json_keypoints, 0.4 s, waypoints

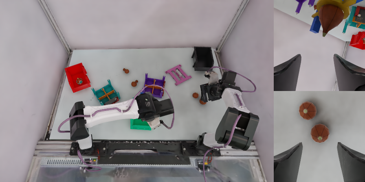R 290 -376 86, 51 14 -85, 26 -96 0, 63. L 208 11 232, 62 4 -78, -44 84 -31, 57. Camera -174 13 968, 50 3 -87, 1 -100 -3
{"right": {"points": [228.1, -392.9, 188.0, 278.8, -336.5, 86.3, 300.5, -416.1, 86.4]}, "left": {"points": [133.7, 7.0, 326.2, 190.8, 43.7, 220.0, 225.0, -21.0, 244.0]}}

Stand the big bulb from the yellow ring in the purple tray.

{"right": {"points": [228.0, -393.2, 188.1, 278.6, -336.5, 86.4, 300.5, -416.5, 86.4]}, "left": {"points": [156.2, 19.1, 331.1, 176.3, 33.2, 207.5, 237.6, -2.8, 237.4]}}
